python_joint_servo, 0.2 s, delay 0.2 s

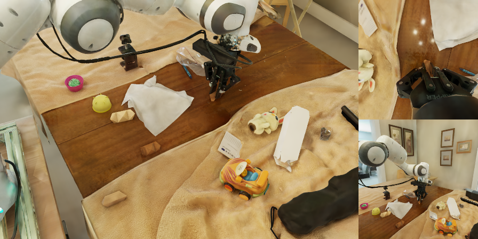R joints 3 57 7 -65 -10 107 -6, 692 78 19, -25 -9 -96, -32 95 0, 21. Camera 223 -638 777, 30 63 -72, 90 -43 0
arm.servo_j([0.050, 1.003, 0.126, -1.132, -0.181, 1.875, -0.109])
arm.gripper.move(0.021)

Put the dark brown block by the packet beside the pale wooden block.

arm.servo_j([0.051, 0.986, 0.126, -1.129, -0.179, 1.850, -0.112])
arm.gripper.move(0.000)
